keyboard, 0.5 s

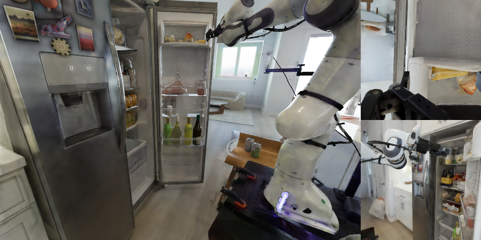R 218 -222 1113, -22 30 93, -97 5 -25, 88. Camera 1254, 1 30 95, 100 -2 0

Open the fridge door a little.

> d4 r22 w30 i4 e3 j3
